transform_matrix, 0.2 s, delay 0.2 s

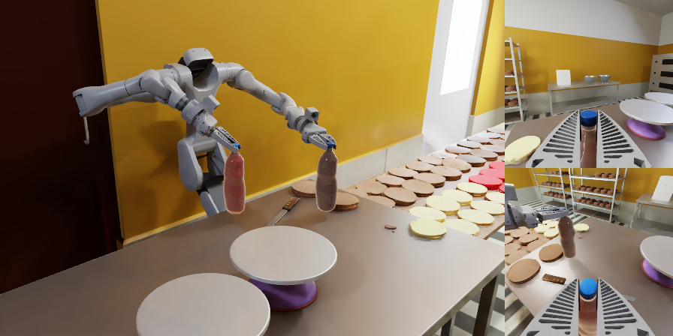R 427 -149 303, 64 45 -62, 57 -82 0, 29. L 648 135 300, 91 -40 -10, -40 -92 0, 28. Camera 1669 -1187 812, -70 63 -34, 67 74 0
right matrix: 0.505 0.575 0.644 0.427 0.352 -0.818 0.454 -0.149 0.788 -0.002 -0.616 0.303; gripper: 0.029
left matrix: 0.089 -0.400 0.912 0.648 -0.044 -0.916 -0.398 0.135 0.995 -0.005 -0.099 0.300; gripper: 0.028

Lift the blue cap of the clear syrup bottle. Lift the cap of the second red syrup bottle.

right matrix: 0.498 0.568 0.655 0.431 0.343 -0.823 0.452 -0.151 0.796 -0.001 -0.605 0.307; gripper: 0.000
left matrix: 0.073 -0.400 0.914 0.649 -0.035 -0.916 -0.399 0.135 0.997 -0.003 -0.081 0.309; gripper: 0.000
